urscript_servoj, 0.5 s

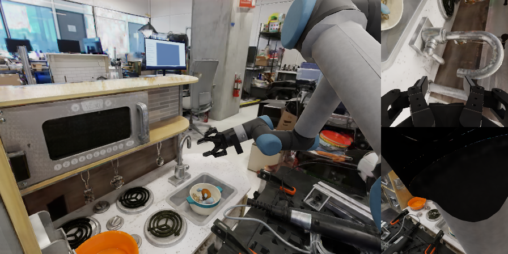R joints -227 -32 102 -166 -27 188, 675 -202 185, 68 57 -46, 36 29 89, 56. Camera 234 393 572, 61 -70 -37, -74 -67 5
servoj([-3.9554, -0.5644, 1.7755, -2.9004, -0.4781, 3.2793])
rq_move(87)

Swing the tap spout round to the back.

servoj([-3.9187, -0.5451, 1.7416, -2.9343, -0.4814, 3.3335])
rq_move(164)
